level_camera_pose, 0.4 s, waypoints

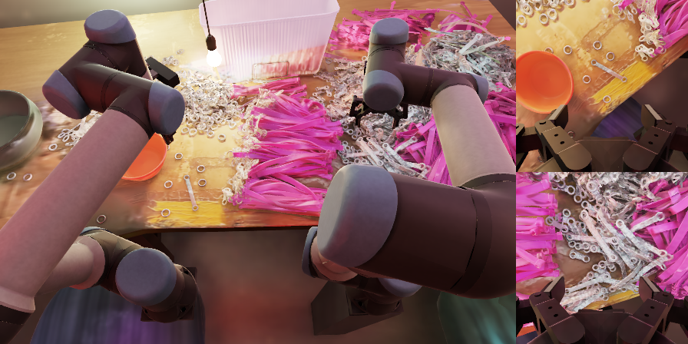R 318 708 575, 18 98 -6, 95 -19 -23, 85. L -266 626 496, 0 100 -1, 76 -1 -65, 85. Camera 942, -2 86 51, 100 2 0
R579677394518598494595481477085 L434657374500600499576499435085

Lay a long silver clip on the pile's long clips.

R581709407541591494586464535085
